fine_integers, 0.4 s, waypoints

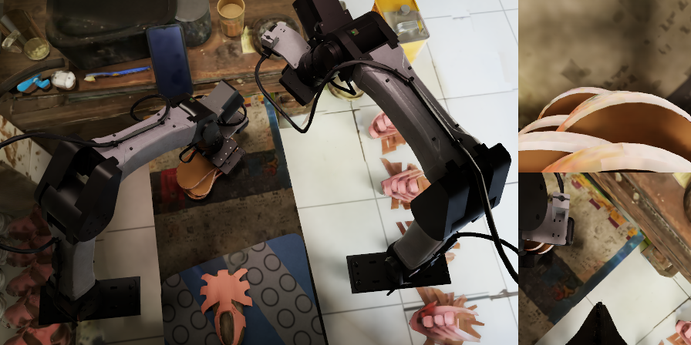R 351 -122 223, 25 38 -89, 77 -63 -5, 0. L 305 38 14, 8 -8 -99, -69 -72 0, 92. Camera -48 -40 933, 31 -1 -95, -10 -100 -2
35127,-12214,22262,-25730,-12032,-5730,0,30503,3807,1392,28746,-11496,1612,9228

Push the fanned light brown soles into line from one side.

35189,-12183,22210,-25786,-12034,-5719,0,30407,3871,1380,28690,-11478,1651,7954
